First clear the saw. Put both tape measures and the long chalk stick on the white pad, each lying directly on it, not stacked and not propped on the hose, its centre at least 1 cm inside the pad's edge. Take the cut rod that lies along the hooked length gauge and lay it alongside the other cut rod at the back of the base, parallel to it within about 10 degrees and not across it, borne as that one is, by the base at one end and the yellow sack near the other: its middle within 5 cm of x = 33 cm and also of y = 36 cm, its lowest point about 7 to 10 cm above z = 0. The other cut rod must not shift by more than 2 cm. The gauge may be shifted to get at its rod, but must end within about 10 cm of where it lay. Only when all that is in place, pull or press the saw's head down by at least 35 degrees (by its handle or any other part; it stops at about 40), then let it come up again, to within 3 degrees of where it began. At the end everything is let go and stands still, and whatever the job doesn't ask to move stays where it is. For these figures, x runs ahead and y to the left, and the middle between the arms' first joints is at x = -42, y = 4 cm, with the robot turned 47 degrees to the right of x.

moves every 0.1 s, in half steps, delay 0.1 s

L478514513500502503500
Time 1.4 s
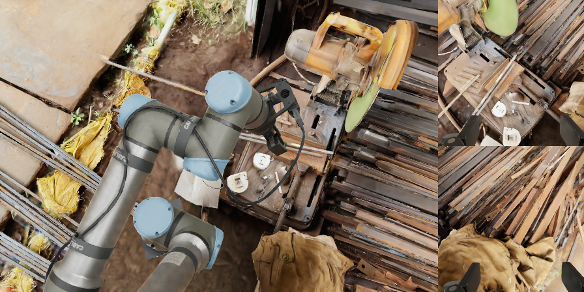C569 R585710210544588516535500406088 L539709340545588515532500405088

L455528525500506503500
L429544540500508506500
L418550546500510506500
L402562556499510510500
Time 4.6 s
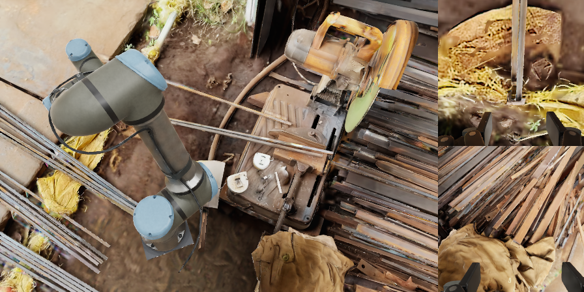C569 R585710210544588516535500406088 L393816424502600500473500404060

L493514505
hold
hold
hold
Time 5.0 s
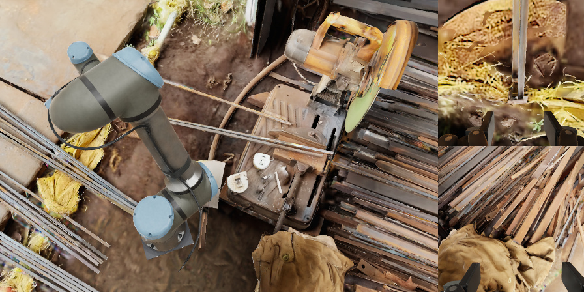C569 R585710210544588516535500406088 L391819425500600500472500404058

L496524502
L494548500
L493578499
L493590499
L496580499
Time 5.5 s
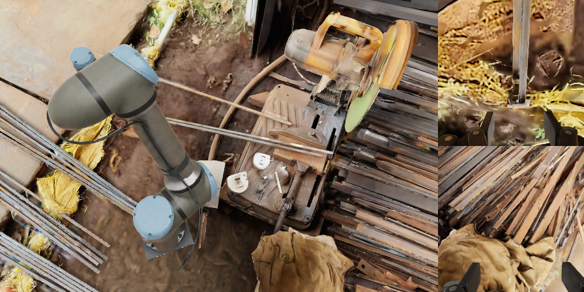C569 R585710210544588516535500406088 L390828425500600500472500404058

L498562499
L500528500
L501514498
L500500500500502500460
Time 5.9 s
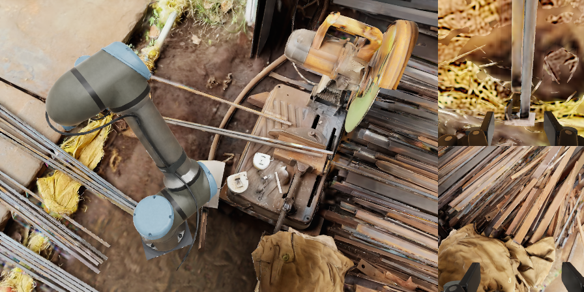C569 R585710210544588516535500406088 L390838425500600500472500404058

L500500500500502500460
L500496500500500500460
L500494500500500500461
L500490500500500500465
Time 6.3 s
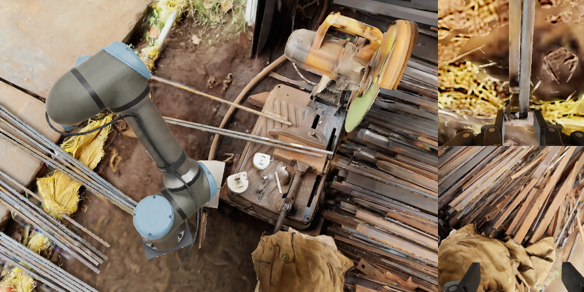C569 R585710210544588516535500406088 L390838425500600500471500404035

L500490500500500500465
L500492500500500500465
hold
hold
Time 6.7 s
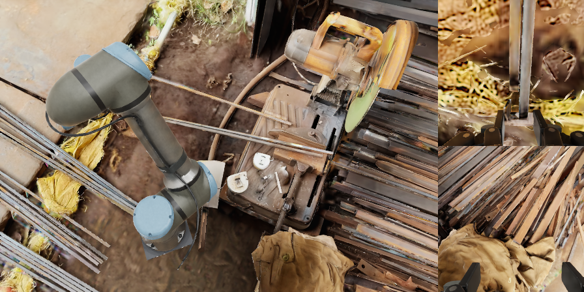C569 R585710210544588516535500406088 L390837425500600500472500404035

hold
L498484496
L495468490
L486468470500496500490
L479478453500492500490
L474492438500490500490
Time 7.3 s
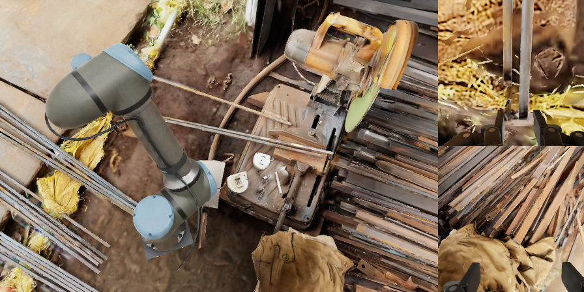C569 R585710210544588516535500406088 L389832422500600500473500404035

L471494438500490500490
L478508452500492500490
L483518470
L492516488
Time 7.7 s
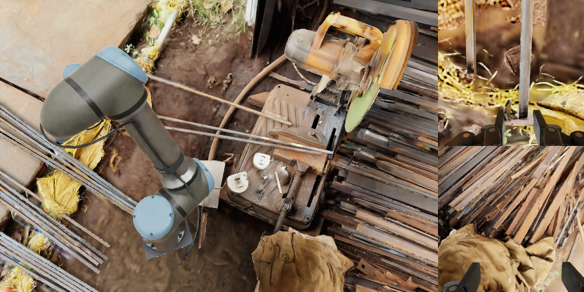C569 R585710210544588516535500406088 L384833412500600500479500402035

L497508495
L500502500
L500502500
L500500500500500500522
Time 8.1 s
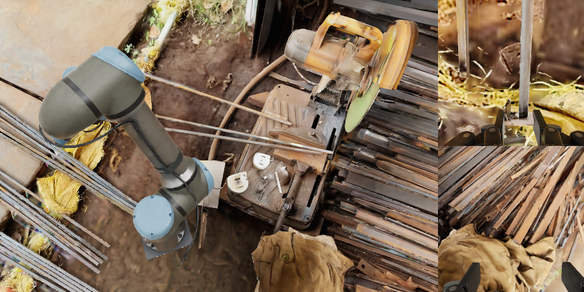C569 R585710210544588516535500406088 L384834411500600500479500402034

L500500500500500500522
L500500500500500500522
L500500500500500500514
L500476500
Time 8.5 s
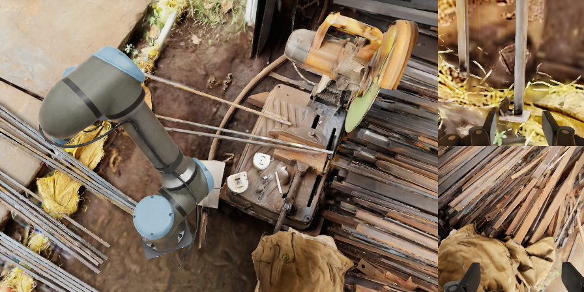C569 R585710210544588516535500406088 L384834411500600500479500402055

L501454498
L518424497
L536412494
L583424489500502500494
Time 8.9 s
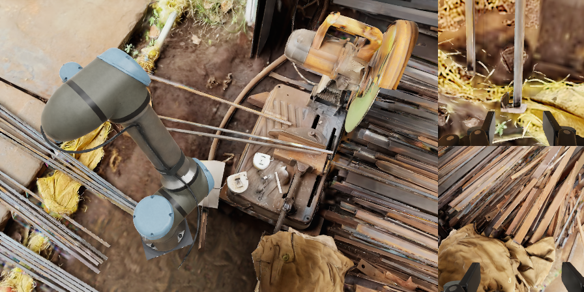C569 R585710210544588516535500406088 L385825411500600500479500402056

L614444484500504500494
L643464480500504500490
L646466480500504500500
L650470478499504502491
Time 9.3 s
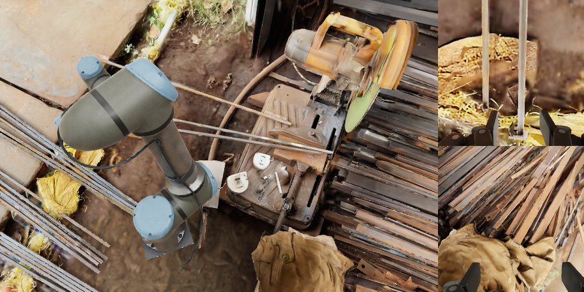C569 R585710210544588516535500406088 L406815408500600500477500403047

L650470478
L650470478500504500491
L650470478
L650470478500506500492
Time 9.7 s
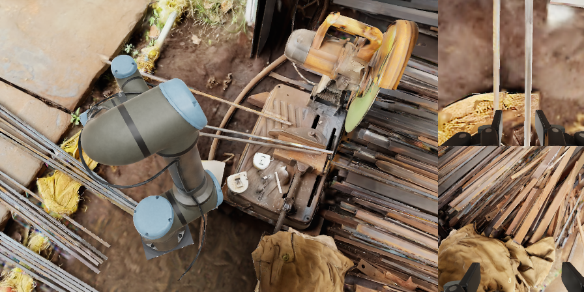C569 R585710210544588516535500406088 L437808404500600500474500403036

L653470478
L650470478500506500491
L650470478500504500495
L650476476500504500492
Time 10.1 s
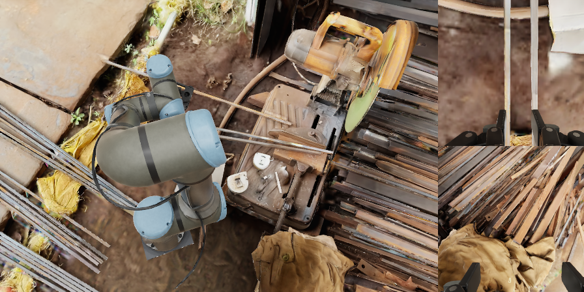C569 R585710210544588516535500406088 L461804401500600500472500404029

L652484473
L638500468500502500495
L626510466
L593518472
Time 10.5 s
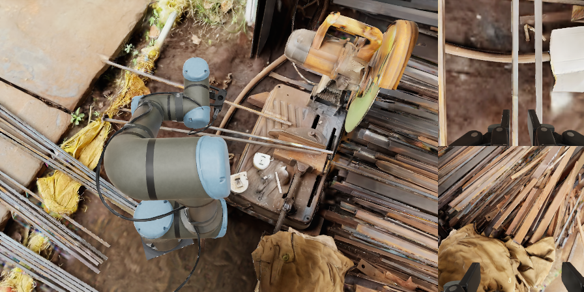C569 R585710210544588516535500406088 L487802395500600500470500405022

L568518476
L530510489
L514504493
hold
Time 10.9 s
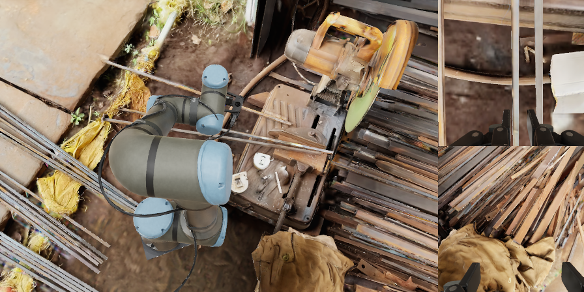C569 R585710210544588516535500406088 L499804392500600500470500405022

hold
L503526500
L506552500499498502500
L507574498
L505576497500496500500
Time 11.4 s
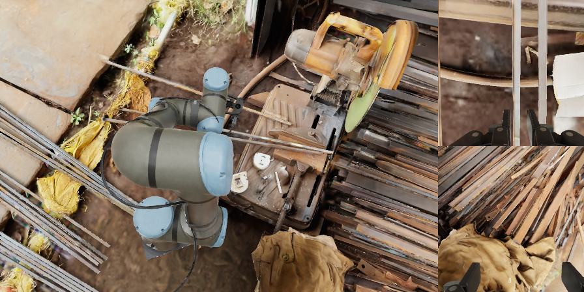C569 R585710210544588516535500406088 L499810392500600500470500404022

L503566497
L501552498
L500526500
L501512498
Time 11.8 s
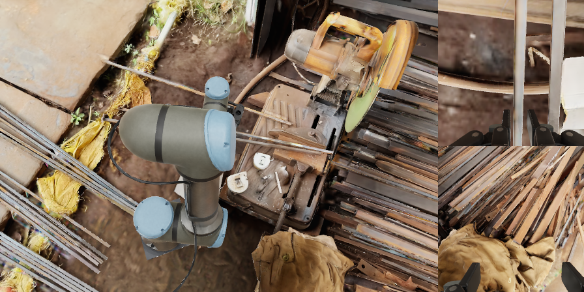C569 R585710210544588516535500406088 L500821392500600500472500404022

L501500498498500499478
L501500498498500499478
L500496500500500500480
L500494500500500500489
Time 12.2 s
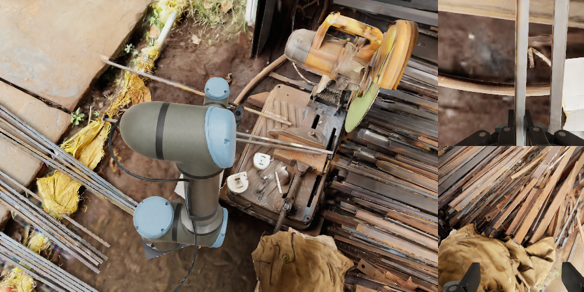C569 R585710210544588516535500406088 L500821392500600500472500404011

L500494500500500500489
L500496500500500500489
hold
hold
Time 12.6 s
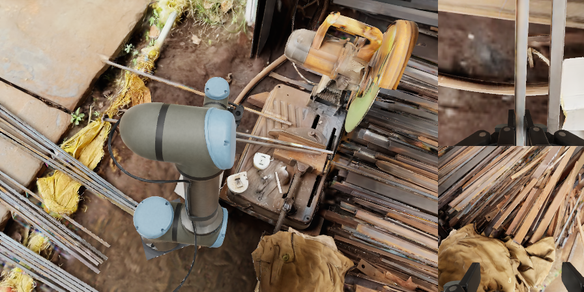C569 R585710210544588516535500406088 L500821392500600500472500404011

hold
L499478504
L498456506
L490432523
L484426537
L469450576500504503490
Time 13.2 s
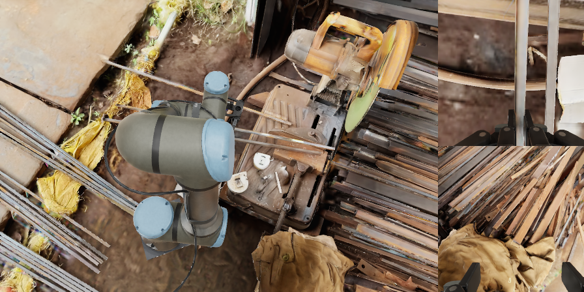C569 R585710210544588516535500406088 L499812394500600500472500404011

L459478600500506503490
L447506626500506506490
L445510632500506506490
L444520636502506507490
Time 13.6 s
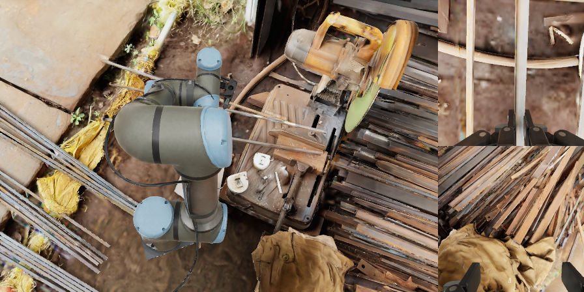C569 R585710210544588516535500406088 L492808413498600501469500405011

L445524638502508507490
L449532633502510507490
L451534631503512508490
L462550599502510507490
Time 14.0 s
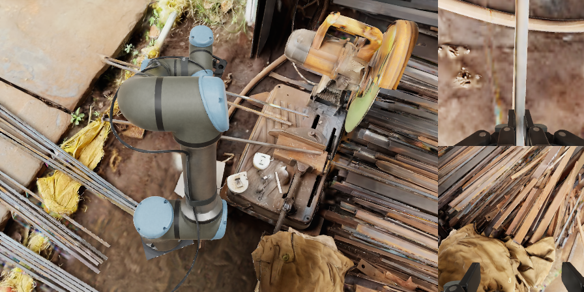C569 R585710210544588516535500406088 L482812438494600503463500407011

L470562575500506506490
L486568535
L491564516
L498550499
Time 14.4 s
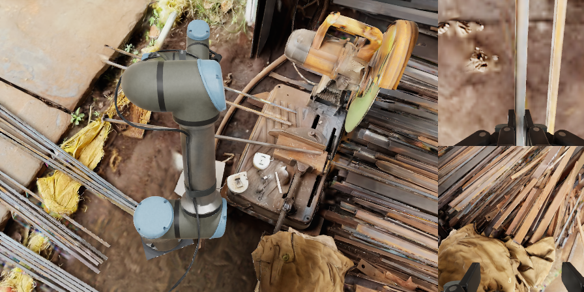C569 R585710210544588516535500406088 L478824451491600504460500408011

L498540496
L498522499
L498512499
hold
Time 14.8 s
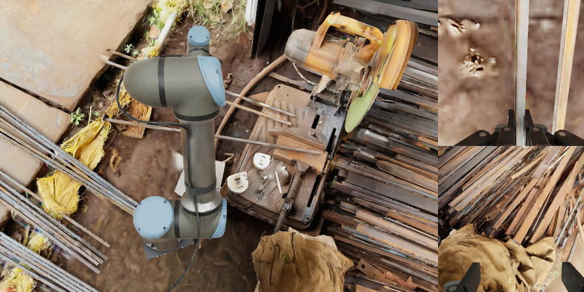C569 R585710210544588516535500406088 L478829450491600504460500408011

hold
hold
L498500499500500500514
L498500499500500500513
L500500500500500500513
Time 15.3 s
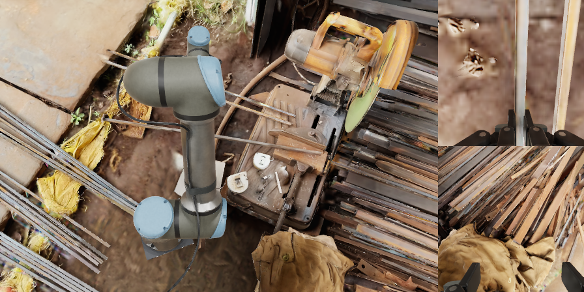C569 R585710210544588516535500406088 L478829450491600503460500408016

hold
L500478500
L501456498
L508420491501496498500
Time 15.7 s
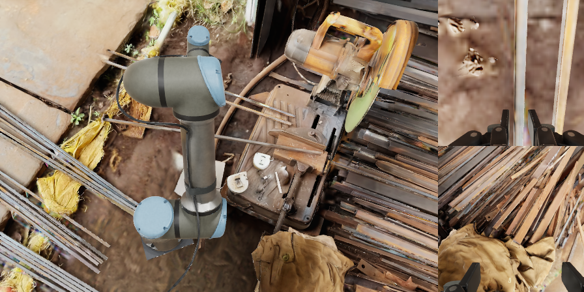C569 R585710210544588516535500406088 L478827450491600503460499408024

L516402482501490498500
L543408447502474494500
L565428421502462491500
L584450393502450489500
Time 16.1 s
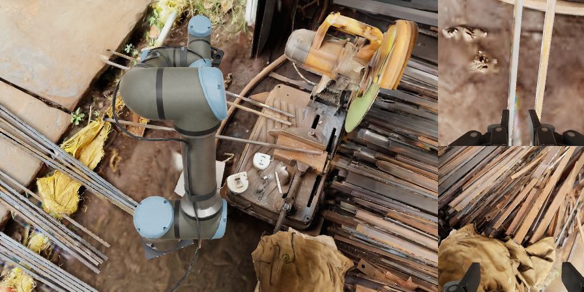C569 R585710210544588516535500406088 L484810442493600503473501404024

L589458387502448489500
L593466382500444487500
L595466383500444487500
L593468382500444487500
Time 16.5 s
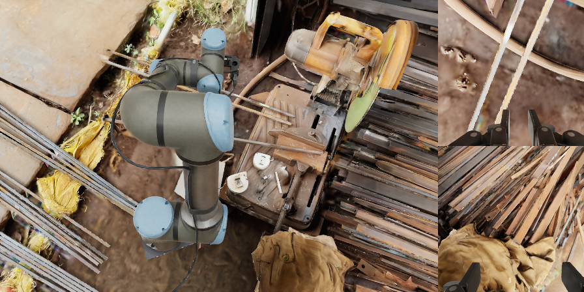C569 R585710210544588516535500406088 L498804424499600503503503400024

L591468381502446489500
L590474380502448489508
L588480378503452490508
L585494373503456490520
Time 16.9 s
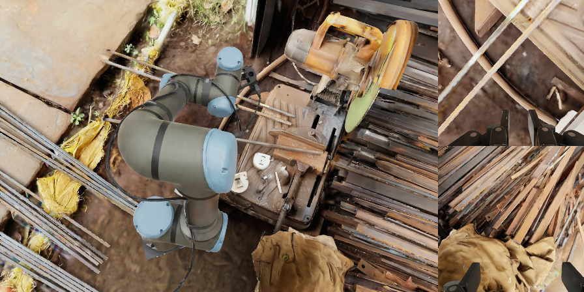C569 R585710210544588516535500406088 L514798403505600505537503407028

L581502372502460491512
L578512369501464490529
L575518369501468493517
L568522377501472493531
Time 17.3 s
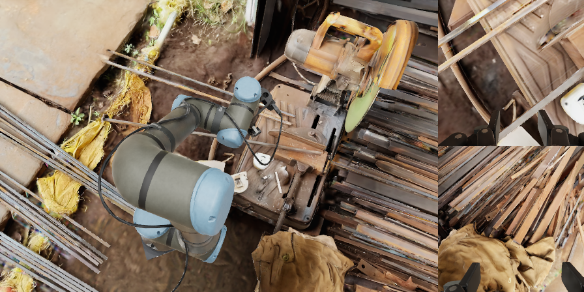C569 R585710210544588516535500406088 L530800376509599508561501421059

L562522387501476496518
L546516416501482496520
L533512436500486497507
L515504470500494497505
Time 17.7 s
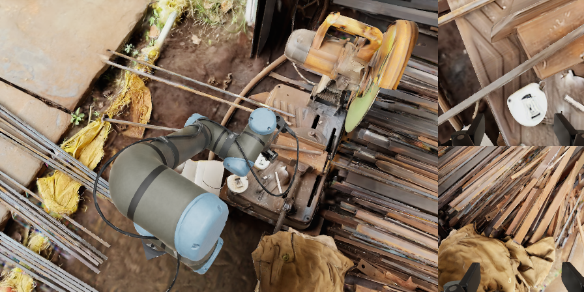C569 R585710210544588516535500406088 L539803360510599510571499429083

L507502485
hold
hold
hold
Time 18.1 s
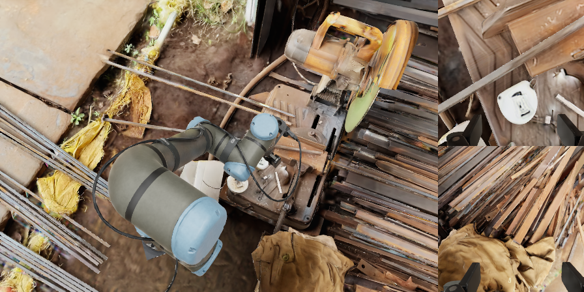C569 R585710210544588516535500406088 L540803358511599510571499430083

L503522500
L504542501
L507570501
L509580502500502500500
L507572501
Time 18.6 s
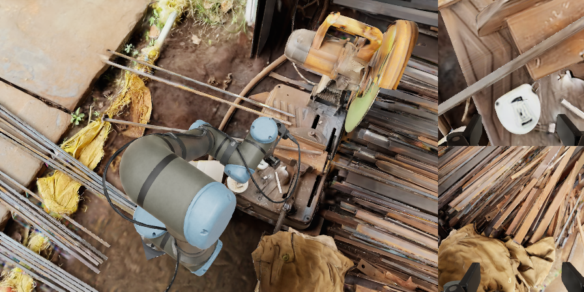C569 R585710210544588516535500406088 L541811358511599510571499430083

L506554502
L502526501
L500512500
L500500500500500500460
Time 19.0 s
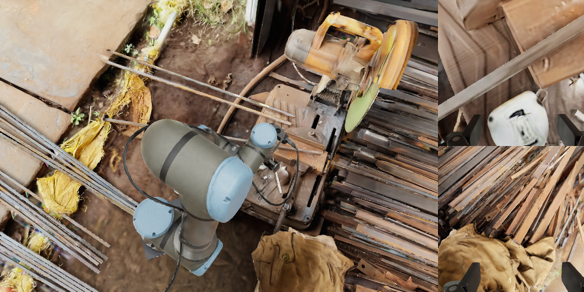C569 R585710210544588516535500406088 L542820359511599510571499429083

L500498500500500500460
L500496500500500500460
L500492500500500500460
L500494500500500500460
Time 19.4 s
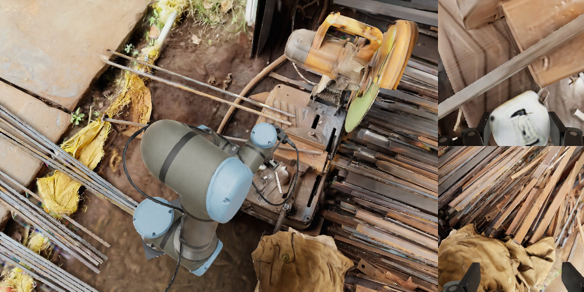C569 R585710210544588516535500406088 L542820359511599510571499429064

L502496501500500500460
hold
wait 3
L491482498
L483464496
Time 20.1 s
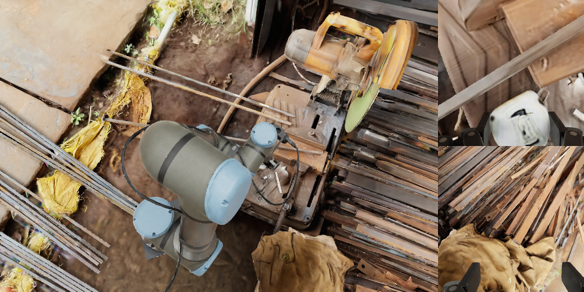C569 R585710210544588516535500406088 L542819359511599510571499429064

L446452493501514498490
L416456491501526498490
L393472496505548497490
L395486502505560497490
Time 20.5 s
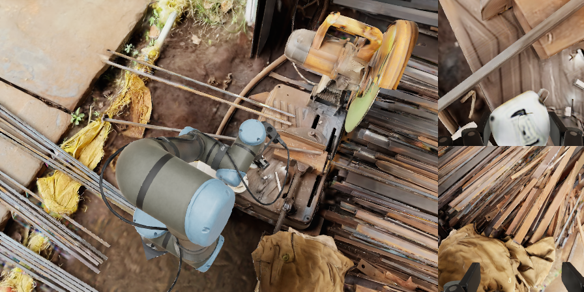C569 R585710210544588516535500406088 L529811357513599509560499420064

L394502507507568495490
L396504508505568494490
L396514508505570494490
L398518508507570495490
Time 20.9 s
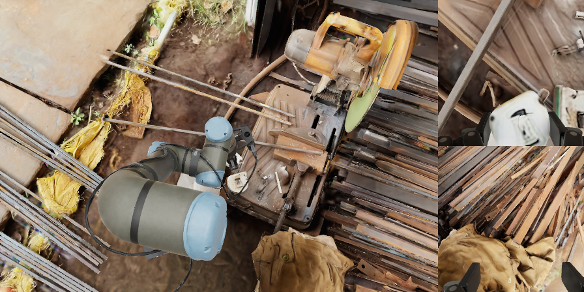C569 R585710210544588516535500406088 L510811359520598505520501402064

L397526507507570495490
L397528507507570495490
L397536507505570494490
L397540507507570495490
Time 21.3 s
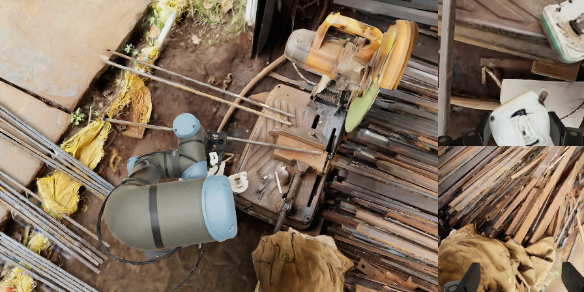C569 R585710210544588516535500406088 L493816360524597500481505402064

L404558505504566495490
L409572501505562497490
L441600495503544497490
L467616493503526497490
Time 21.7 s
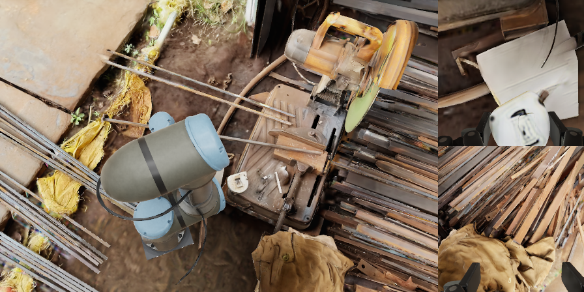C569 R585710210544588516535500406088 L476827361525597494443509418064

L495604490500510500490
L499582492
L502550494
L501540496
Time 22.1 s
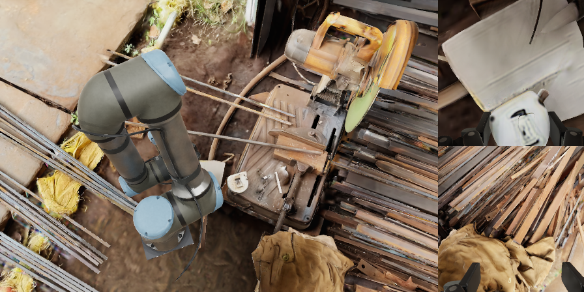C569 R585710210544588516535500406088 L474844360525597492437510423064

L500518500
L500510500
hold
hold
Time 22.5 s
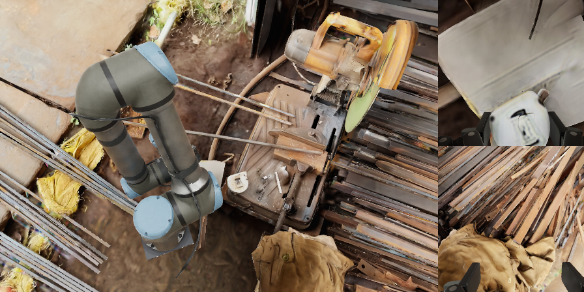C569 R585710210544588516535500406088 L474848360525597492437510423064

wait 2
L498500499500500500518
L498500499500500500518
L498498499500500500518
L500498500498500499512
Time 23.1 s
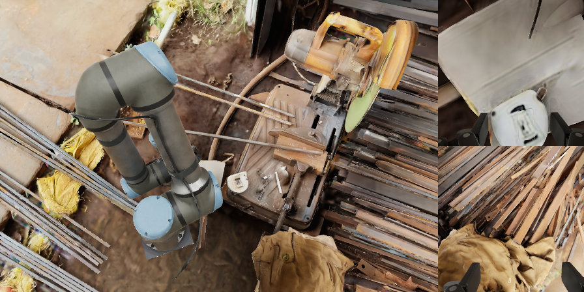C569 R585710210544588516535500406088 L474848360525597492437510423076

L499476502
L496456507
L505416510502494501500
L515392507500486503500
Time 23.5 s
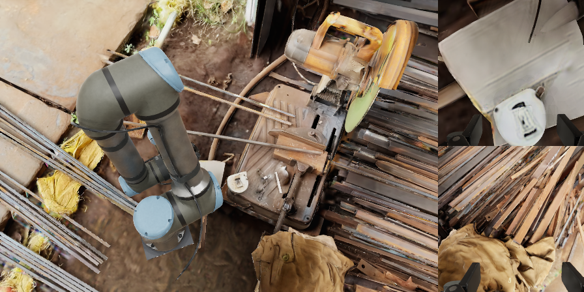C569 R585710210544588516535500406088 L473842360525596491437509423082

L544376498499466504500
L569376488496452505500
L587386472495438506500
L588392468493436508500
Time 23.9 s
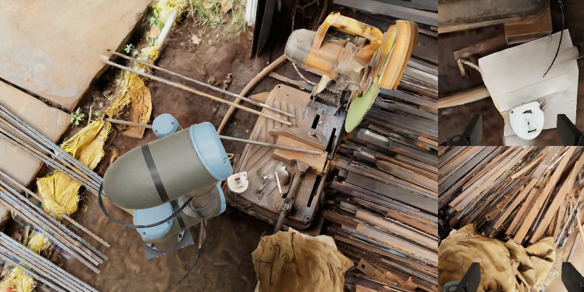C569 R585710210544588516535500406088 L482821359524597495456506410082

L584412454493434508500
L580422447493434508500
L574442435493434508500
L570452431493434508500
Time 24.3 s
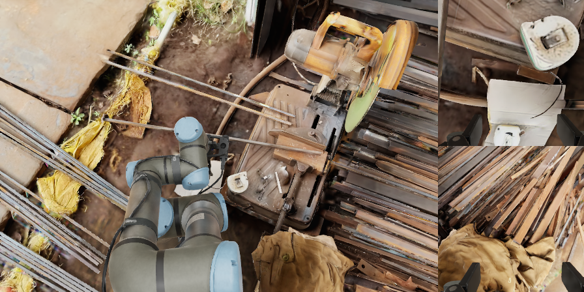C569 R585710210544588516535500406088 L497805350520598500496501400082

L575476430495444506505
L580490434496454505505
L573508455497474503505
L557512470499486502500
